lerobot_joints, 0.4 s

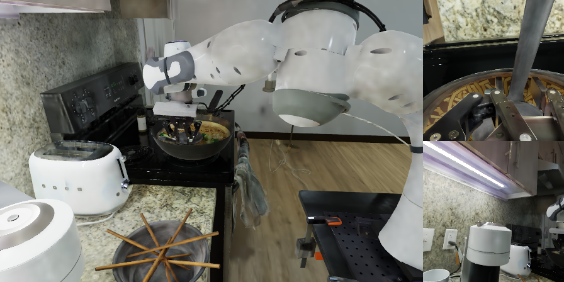R joints 20 68 -73 -87 65 107 36, 604 -351 96, 0 -3 -100, 99 -13 0, 38. Camera 462 489 491, 4 -91 -41, -100 -5 0
{"j1.pos": 20.0, "j2.pos": 68.5, "j3.pos": -72.9, "j4.pos": -87.2, "j5.pos": 64.5, "j6.pos": 107.1, "j7.pos": 36.1, "grip.pos": 43}

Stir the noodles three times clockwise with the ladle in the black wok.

{"j1.pos": 20.2, "j2.pos": 68.4, "j3.pos": -73.0, "j4.pos": -87.6, "j5.pos": 64.2, "j6.pos": 107.1, "j7.pos": 36.0, "grip.pos": 43}
